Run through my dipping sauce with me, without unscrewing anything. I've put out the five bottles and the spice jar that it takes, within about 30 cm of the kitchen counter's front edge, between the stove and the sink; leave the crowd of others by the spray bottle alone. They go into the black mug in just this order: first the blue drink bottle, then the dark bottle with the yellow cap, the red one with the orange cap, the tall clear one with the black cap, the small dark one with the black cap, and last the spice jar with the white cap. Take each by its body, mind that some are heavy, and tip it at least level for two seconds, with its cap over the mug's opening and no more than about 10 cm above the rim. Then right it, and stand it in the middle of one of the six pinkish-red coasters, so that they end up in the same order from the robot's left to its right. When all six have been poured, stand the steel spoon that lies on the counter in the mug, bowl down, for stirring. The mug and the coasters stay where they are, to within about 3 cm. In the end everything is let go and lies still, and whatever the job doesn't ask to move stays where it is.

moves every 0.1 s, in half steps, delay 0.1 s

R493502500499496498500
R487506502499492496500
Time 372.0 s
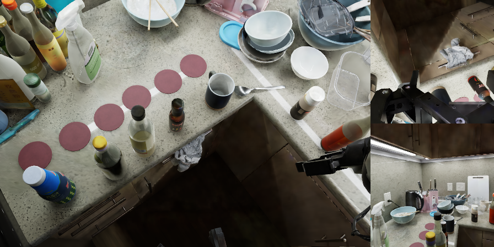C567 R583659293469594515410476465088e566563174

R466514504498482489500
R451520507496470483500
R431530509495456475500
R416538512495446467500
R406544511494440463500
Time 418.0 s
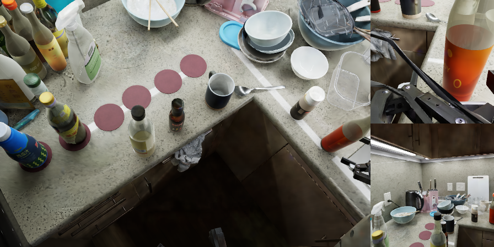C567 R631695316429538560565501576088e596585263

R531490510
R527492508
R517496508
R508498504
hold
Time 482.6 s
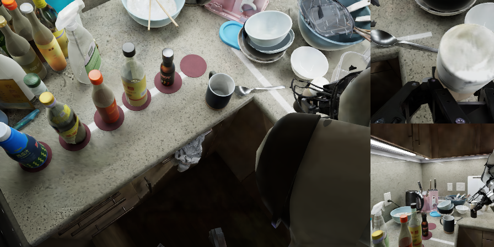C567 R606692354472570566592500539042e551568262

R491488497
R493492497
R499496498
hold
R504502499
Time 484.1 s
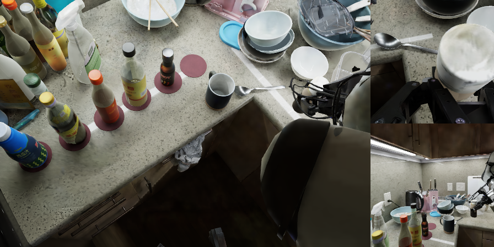C567 R604690353472570566592501538042e551566259

R442480496482496527490
R409464494475496541490
R388450492471496549490
R373440488466496557490
R364436486464498561490
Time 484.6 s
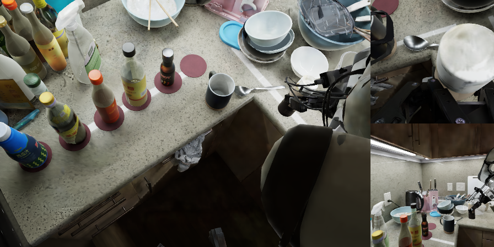C567 R591688351457573553589525538042e550564257

R362434486461500563490
R363434484460500561490
R363438487457500561490
R362440490456498559490
R365446493456498559490
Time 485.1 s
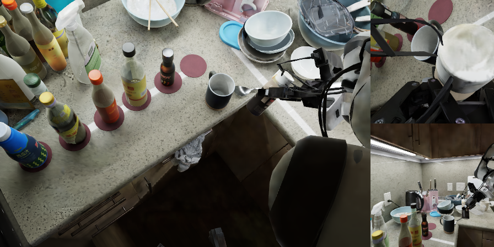C567 R566678347430563534571565526042e551562253

R370450497454498560490e501518530
R382460501453498559490e501530548
R392466508454498560490
R403472518454500560490
R412480527455500562490
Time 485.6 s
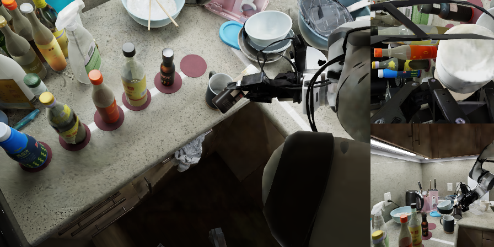C567 R541669344411541517542591503042e550565257

R428488530457500558490
R442492532461498556490
R462496533468498549490
R475496534473500542490
R487494531482500534490
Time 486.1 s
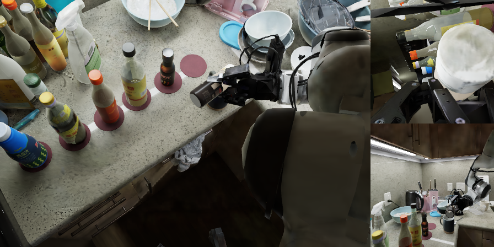C567 R527667345401515508513597477042e549573268

R495492528488502528490
R501490526495502521490
R503488525499504516490
R503488522501504512490
R502488521501504512490
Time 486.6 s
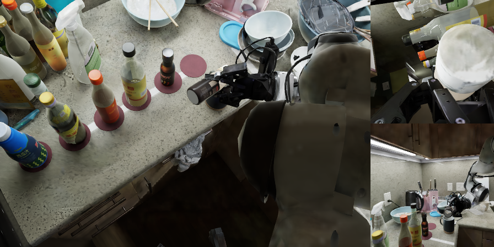C567 R526668346400507506505595470042e550578274

R504488519502504511490
R503492515501502509490
R504498509502502506490
R502502506
hold
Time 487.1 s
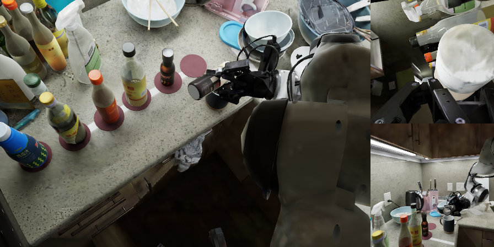C567 R526666349400502508500595470042e551579275

hold
hold
hold
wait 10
R500496500504498499490
R498492501509498499490
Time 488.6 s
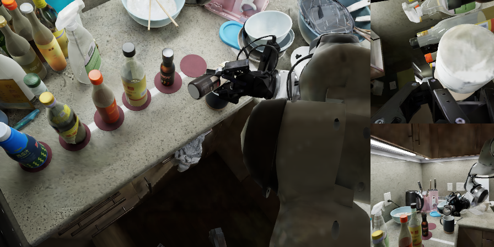C567 R526667349400502508499596470042e551580275

R498484508521496498490
R499476516532494497490
R496474529547492494490
R497476541557490495490
R494488555566488494490
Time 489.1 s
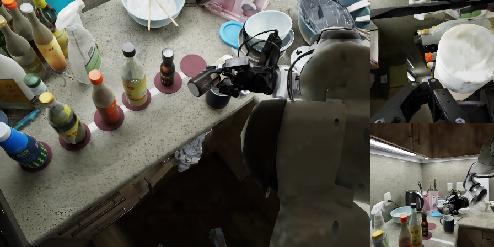C567 R526664352400502506501599488042e551581276

R493502568568484493490
R494520577569482491490
R494532584569480491490
R497542584568478490490
R500548585569476487490
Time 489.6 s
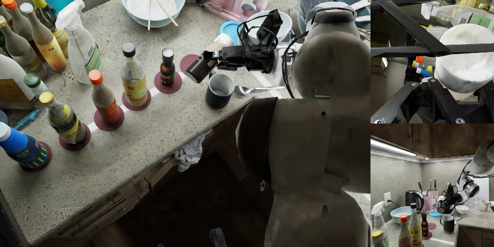C567 R524662363400507500506594533042e551586279

R500550582568474485490
R501550579568472483490
R498554574566470479490
R496558568564470476490
R495564559563466472490e516572530
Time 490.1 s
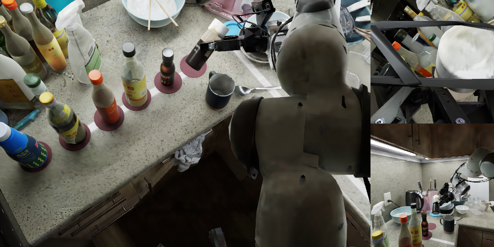C567 R522667376402518491506570571042e551597286

R495568552562466470490e511566527
R496572547561464468490
R498572543561462468490
R499578537560460467490
R497582531557460463490
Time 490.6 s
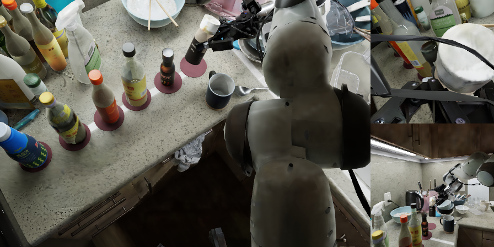C567 R521674383408536484500540592042e551604289

R496584527553460464490
R497582524548462464490
R501574519541466467490
R504566517534470472490
R508564512523476477490
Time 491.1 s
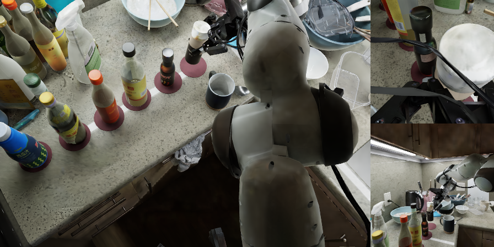C567 R519686388421559481481506598042e547609291

R511564509516480482490
R512570507508484487490
R513574505505486489490
R513570505502490492490
R513564505502492492490
